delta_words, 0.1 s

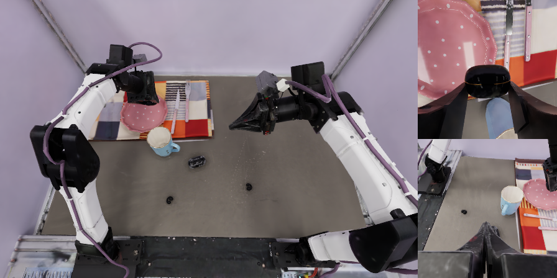R 61 477 278, -98 14 -10, -10 0 99, 0. L -224 666 499, 22 85 47, 97 -23 -5, 54. Camera 801, 0 89 45, 100 0 0

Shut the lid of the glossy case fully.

R right 0 L left 27 down 34 near 13 tipnear 12 ccw 7 tipleft 5 close 19
